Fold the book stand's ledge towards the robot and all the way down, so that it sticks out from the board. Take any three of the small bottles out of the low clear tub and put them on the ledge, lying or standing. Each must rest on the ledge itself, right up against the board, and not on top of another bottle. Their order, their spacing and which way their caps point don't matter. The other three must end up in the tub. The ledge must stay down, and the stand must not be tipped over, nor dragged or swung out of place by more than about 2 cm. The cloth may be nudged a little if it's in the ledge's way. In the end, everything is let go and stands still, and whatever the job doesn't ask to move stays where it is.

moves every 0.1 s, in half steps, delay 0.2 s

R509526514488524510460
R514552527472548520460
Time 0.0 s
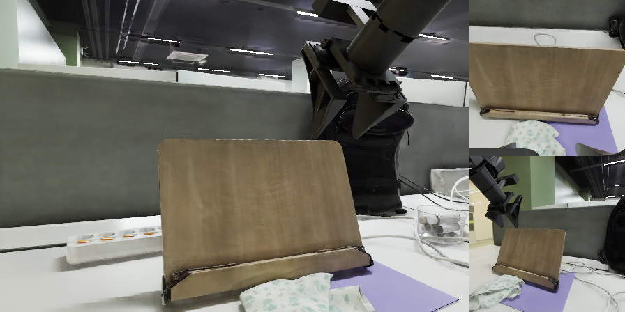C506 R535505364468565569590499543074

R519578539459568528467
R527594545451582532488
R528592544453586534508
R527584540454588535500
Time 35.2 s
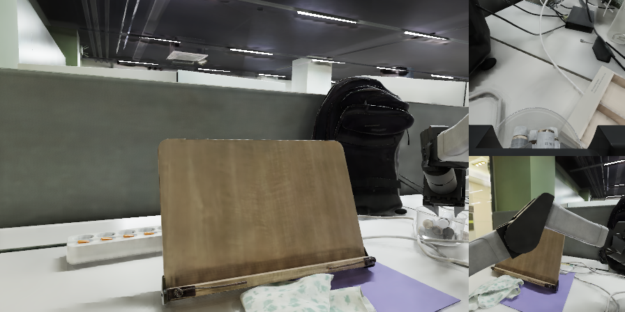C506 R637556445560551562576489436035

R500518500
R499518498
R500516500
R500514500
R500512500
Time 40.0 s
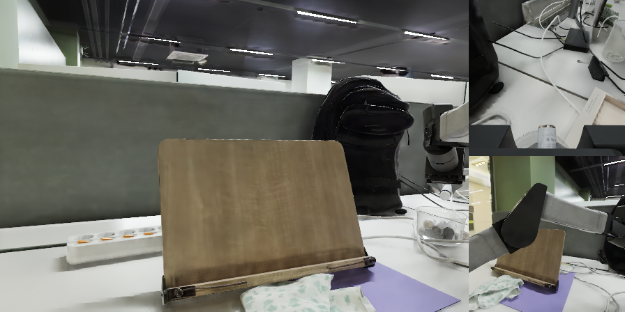C506 R638537448561542567576494435020

R500514503
R499522498
R499522498
R499520498
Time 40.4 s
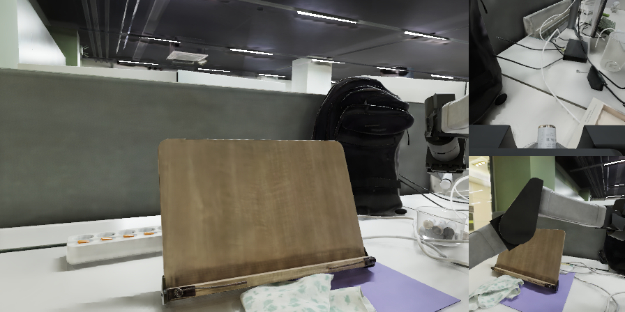C506 R638533449561539568576496435020

R499520498
R499520498
R499520498
R499520498
R499520498
R485514484
R469506471
R452486454
R444434453510502497490
R443392456526506497490
R446378456534508498490
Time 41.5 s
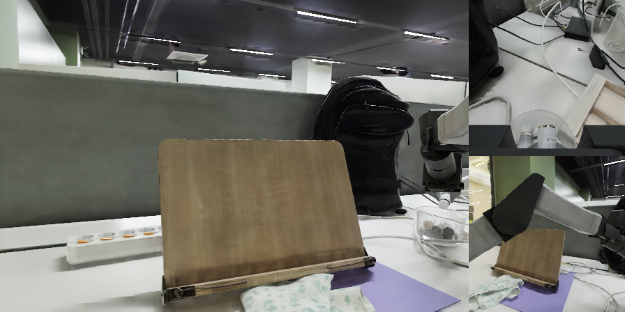C506 R629546438559550563577489437020

R450396448539514504490
R452426438536516509490
R448452426534520513490
R443466420534520516490
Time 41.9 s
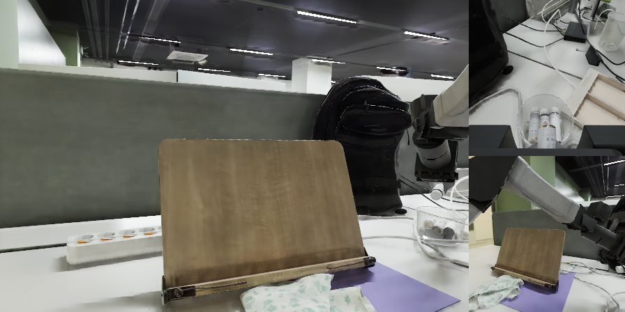C506 R620537429560544566575497434020

R431464412536522519490
R425458409540524521490
R413454403546526525490
R404456398550528526490
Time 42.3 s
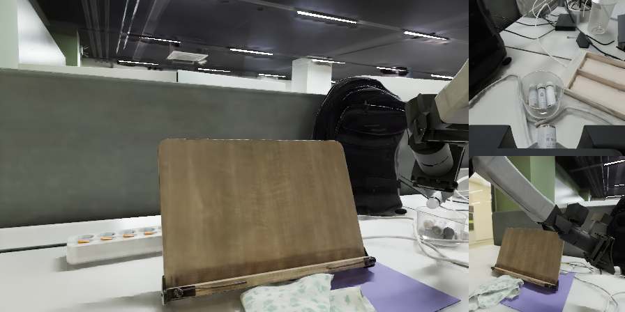C506 R608539412562545564569508428020

R388470400551532531490
R378482404549534532490
R366496424549536535490
R360510433545538536490
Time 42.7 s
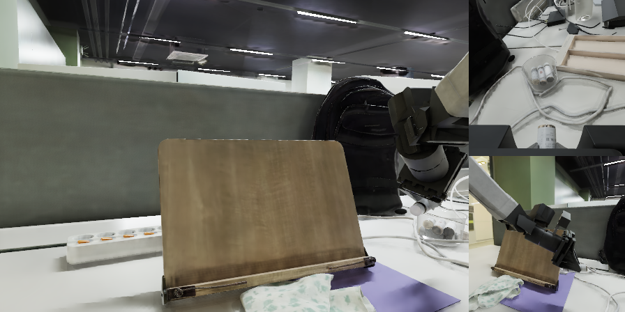C506 R584538393562541567558533426020

R367526448539540535490
R377540453534540532490
R412556474523536522490
R438562494520532515490
